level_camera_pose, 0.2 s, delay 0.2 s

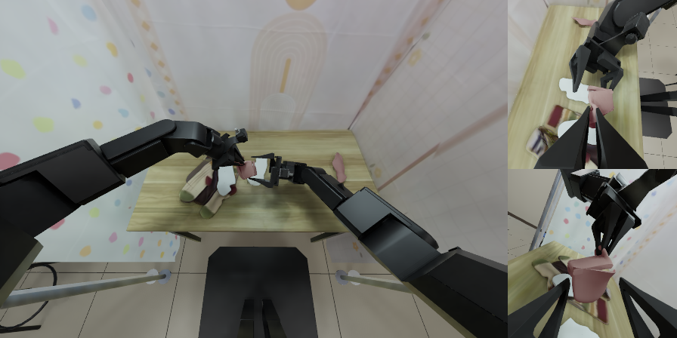R -3 491 287, -99 -11 6, 12 -54 83, 72. L -42 447 284, 65 76 5, 8 -1 -100, 8. Base. Camera 629, 0 87 50, 100 0 0
R499623322401489506512446583072 L489612321565576505508499400008 B500500500

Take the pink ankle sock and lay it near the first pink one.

R499623322401488506512446583057 L489612321565576505508499400000
